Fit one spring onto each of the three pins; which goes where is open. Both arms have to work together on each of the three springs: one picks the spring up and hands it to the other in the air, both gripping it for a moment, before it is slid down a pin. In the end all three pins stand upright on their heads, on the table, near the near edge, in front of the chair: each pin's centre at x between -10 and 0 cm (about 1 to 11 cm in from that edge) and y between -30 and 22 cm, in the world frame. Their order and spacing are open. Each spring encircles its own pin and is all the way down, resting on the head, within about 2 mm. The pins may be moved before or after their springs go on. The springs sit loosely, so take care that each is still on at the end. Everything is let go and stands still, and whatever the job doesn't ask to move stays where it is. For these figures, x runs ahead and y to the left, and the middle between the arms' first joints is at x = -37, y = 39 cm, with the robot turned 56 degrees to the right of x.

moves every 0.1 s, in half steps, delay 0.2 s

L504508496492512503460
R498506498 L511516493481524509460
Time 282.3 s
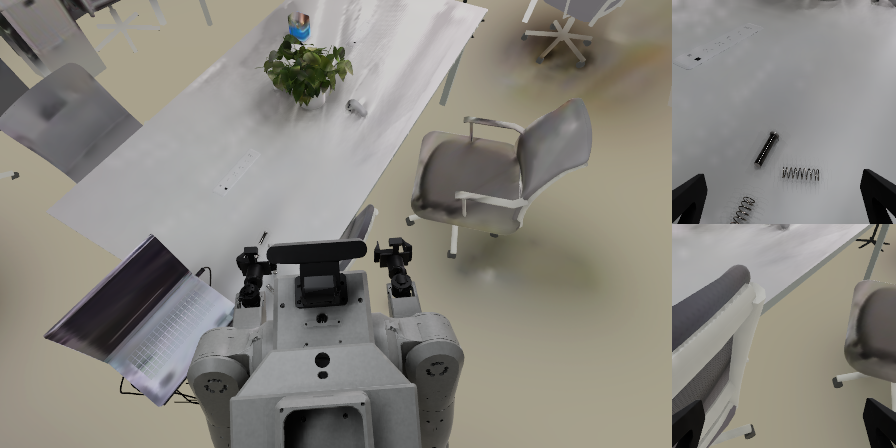C561 R546800400493535593600498508090e553790241 L424799392496535594600499505089e438791233

R498506498 L511518493477530512471
R498504498 L506512494479530512492
L510508497481532511500
L510510495481532511500
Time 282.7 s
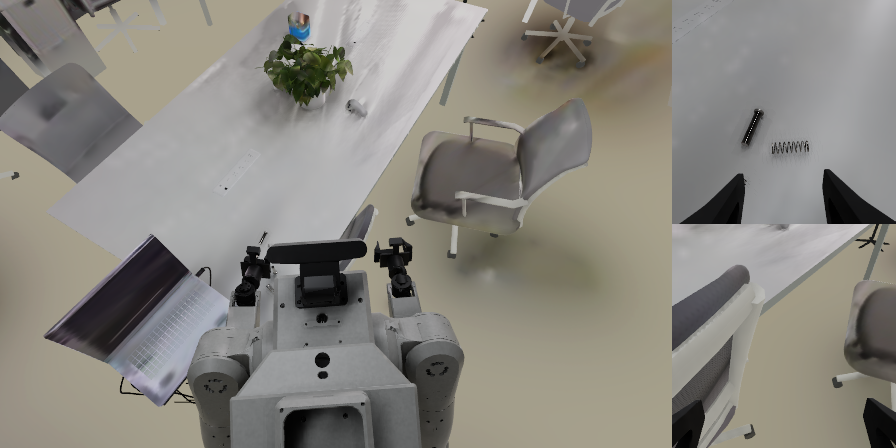C561 R546800400493535593600498508090e553790241 L426804390508547588599502489045e427790234

L510514495479530512500
L510514495479530512500
L510514495479530512500
L506514494481530513500
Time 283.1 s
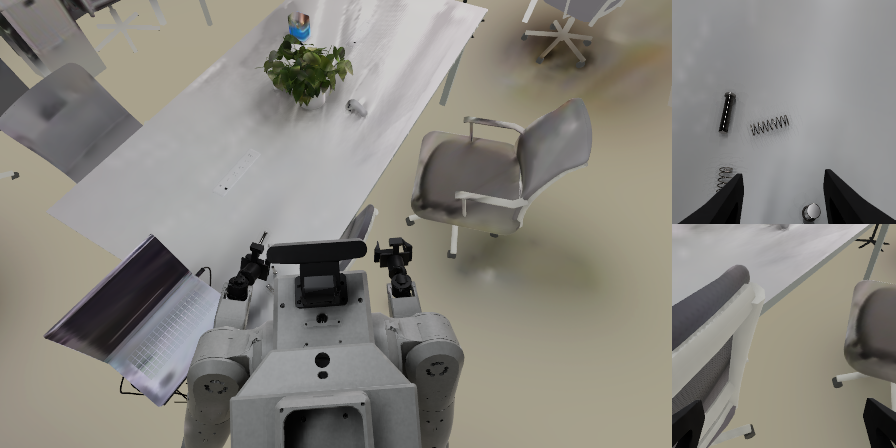C561 R546800400493535593600498508090e553790241 L429807388523560577594505467046e408788239

L504514494479530512500
L504516494479530512500e395464562
L502514498481530513500
L502516498479532512500
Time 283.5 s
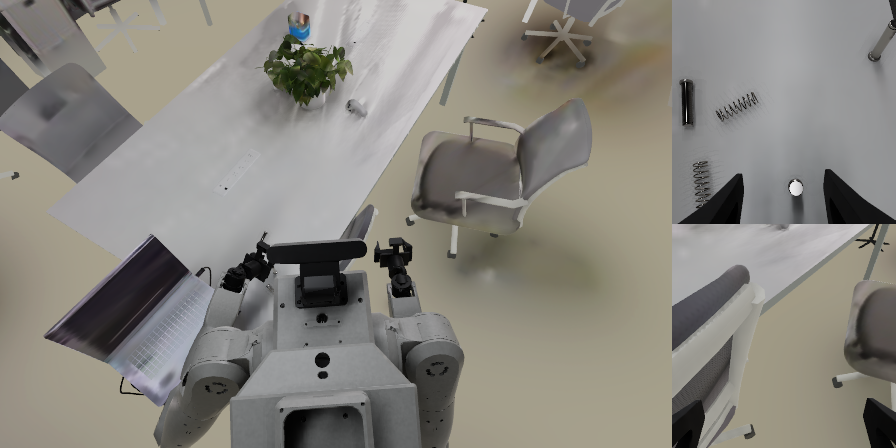C561 R546800400493535593600498508090e553790241 L432811386534572560585505447046e390783248

L498516502479530512500
L494512506481530513500
L491512509489516509500e450468554
L487510511500504506500
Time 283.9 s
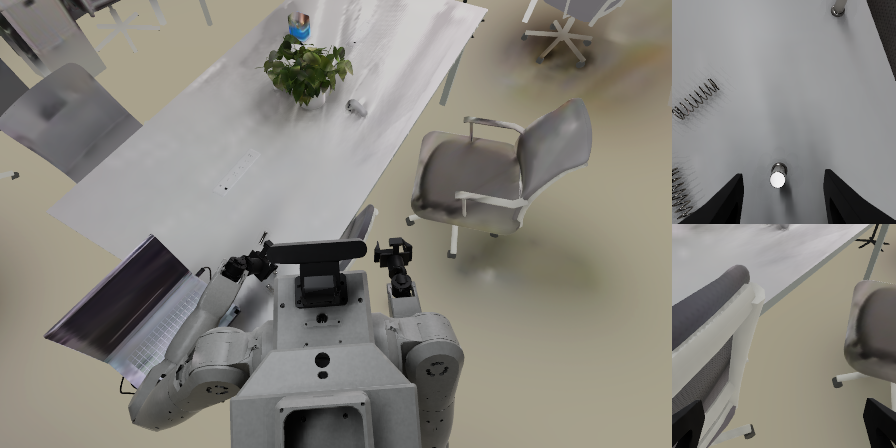C561 R546800400493535593600498508090e553790241 L434816384540581542572500431046e375777259

L491512507
L504518496
L504518496
L504516500
